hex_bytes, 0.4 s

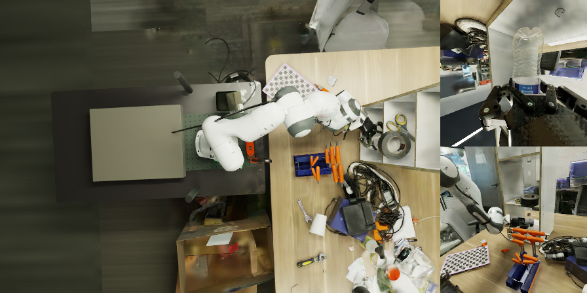R 752 1833 -4, 65 17 -74, 75 -2 66, 64. Camera 1996, -4 100 -1, 100 4 0

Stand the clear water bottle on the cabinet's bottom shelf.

81F80583B7FC80780BB30
